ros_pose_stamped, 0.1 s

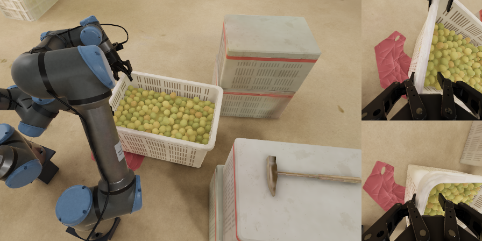R 547 96 281, 0 -46 -89, 52 -76 40, 57. L 337 17 286, 50 -10 -86, 52 -76 39, 57. Camera 42 -585 1073, 48 32 -82, 56 -83 0
right_pose: {position: {x: 0.5474, y: 0.0958, z: 0.2811}, orientation: {x: 0.936, y: 0.260, z: -0.063, w: 0.229}}
right_gripper: {position: 0.0567}
left_pose: {position: {x: 0.3368, y: 0.0172, z: 0.2859}, orientation: {x: 0.910, y: 0.321, z: 0.225, w: 0.135}}
left_gripper: {position: 0.0569}

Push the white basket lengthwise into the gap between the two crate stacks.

right_pose: {position: {x: 0.5516, y: 0.0881, z: 0.2871}, orientation: {x: 0.935, y: 0.259, z: -0.061, w: 0.233}}
right_gripper: {position: 0.0564}
left_pose: {position: {x: 0.3395, y: 0.0132, z: 0.2919}, orientation: {x: 0.909, y: 0.319, z: 0.229, w: 0.141}}
left_gripper: {position: 0.0562}
